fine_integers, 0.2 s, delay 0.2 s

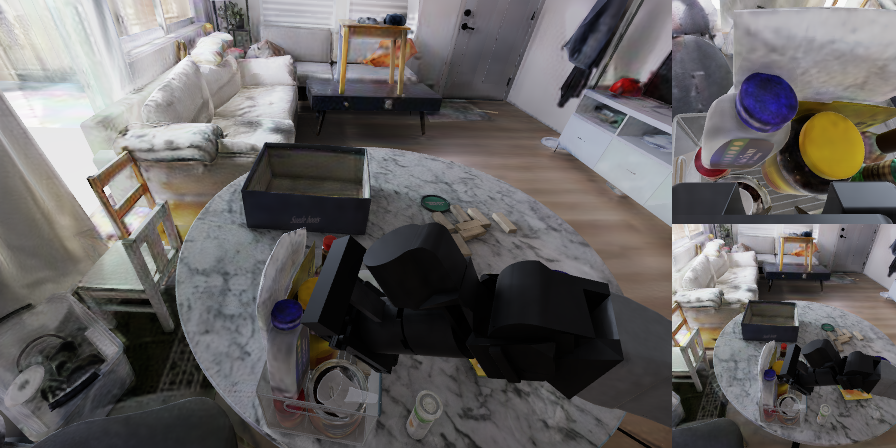R 592 228 130, 69 23 -68, 53 -81 26, 19. Camera 439 399 516, 59 -51 -63, -62 -78 6
59199,22752,12973,26959,9705,12478,1915

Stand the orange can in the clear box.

54726,20845,21211,26138,9373,14397,3861
